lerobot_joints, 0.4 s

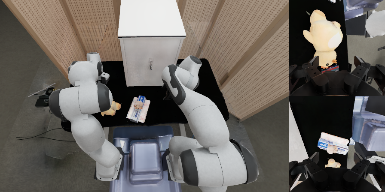R joints -11 -33 18 -148 33 112 32, 362 -118 306, -2 35 -94, -100 -6 0, 85. L joints -33 6 45 -128 2 105 60, 393 353 177, -47 1 -88, -88 5 47, 85. Camera -146 19 1122, 51 -1 -86, 2 -100 2
{"right_j1.pos": -11.5, "right_j2.pos": -33.3, "right_j3.pos": 18.3, "right_j4.pos": -147.5, "right_j5.pos": 32.7, "right_j6.pos": 112.1, "right_j7.pos": 32.0, "right_grip.pos": 100, "left_j1.pos": -33.0, "left_j2.pos": 6.2, "left_j3.pos": 44.8, "left_j4.pos": -128.3, "left_j5.pos": 2.2, "left_j6.pos": 105.4, "left_j7.pos": 59.6, "left_grip.pos": 100}

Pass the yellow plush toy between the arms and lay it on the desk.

{"right_j1.pos": -11.5, "right_j2.pos": -33.3, "right_j3.pos": 18.3, "right_j4.pos": -147.5, "right_j5.pos": 32.7, "right_j6.pos": 112.1, "right_j7.pos": 32.0, "right_grip.pos": 100, "left_j1.pos": -33.5, "left_j2.pos": 5.3, "left_j3.pos": 45.0, "left_j4.pos": -126.8, "left_j5.pos": 4.7, "left_j6.pos": 101.9, "left_j7.pos": 56.8, "left_grip.pos": 100}
